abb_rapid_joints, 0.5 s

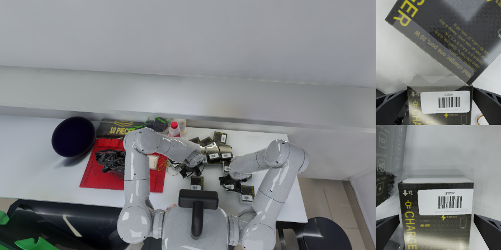R joints -143 70 98 -121 -22 -13 15, 302 -209 34, 0 0 -100, -21 98 0, 90. L joints 158 82 -130 -101 -38 17 -39, 344 29 36, 0 0 -100, -64 77 0, 88. Camera -94 30 1226, 55 3 -84, 8 -100 1
T_ROB_R: MoveAbsJ [-142.7,70.4,97.8,-121.3,-22.5,-12.8,14.9], vmax, fine, tool0;
T_ROB_R: g_MoveTo 89.5;
T_ROB_L: MoveAbsJ [158.1,82.3,-130.2,-101.4,-38.3,16.9,-39.4], vmax, fine, tool0;
T_ROB_L: g_MoveTo 88.4;

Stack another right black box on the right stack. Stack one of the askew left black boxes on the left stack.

T_ROB_R: MoveAbsJ [-143.7,70.4,97.8,-120.9,-23.2,-12.3,14.8], vmax, fine, tool0;
T_ROB_R: g_MoveTo 32.4;
T_ROB_L: MoveAbsJ [157.6,84.0,-128.3,-100.7,-40.0,15.2,-37.7], vmax, fine, tool0;
T_ROB_L: g_MoveTo 33.1;
